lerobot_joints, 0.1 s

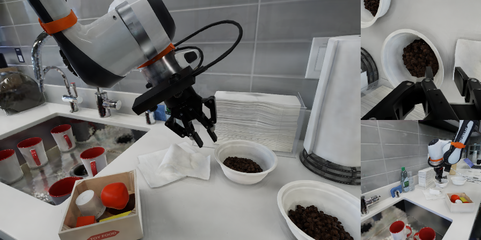R joints -14 5 -3 -143 -61 150 23, 466 -193 107, 10 -50 -86, -19 84 -51, 32. Camera 63 -337 358, 80 43 -42, 45 -89 -5
{"j1.pos": -13.7, "j2.pos": 5.1, "j3.pos": -3.0, "j4.pos": -143.3, "j5.pos": -61.1, "j6.pos": 150.0, "j7.pos": 23.2, "grip.pos": 37}

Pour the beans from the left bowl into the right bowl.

{"j1.pos": -13.8, "j2.pos": 9.3, "j3.pos": -3.4, "j4.pos": -140.7, "j5.pos": -65.3, "j6.pos": 153.2, "j7.pos": 24.5, "grip.pos": 36}
